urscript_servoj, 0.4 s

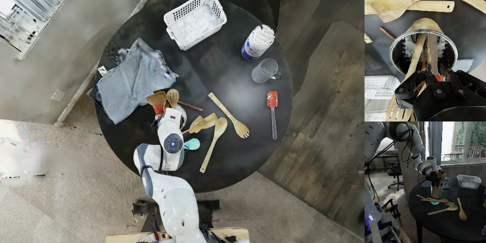R joints -15 39 16 -115 5 175 -32, 688 28 154, 36 15 -92, -42 91 -1, 32. Camera 578 -54 1390, 7 -1 -100, -5 -100 0
servoj([-0.2549, 0.6819, 0.2861, -2.0057, 0.0802, 3.0469, -0.5651])
rq_move(161)

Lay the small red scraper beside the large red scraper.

servoj([-0.2494, 0.6823, 0.2812, -2.0057, 0.0802, 3.0487, -0.5719])
rq_move(168)
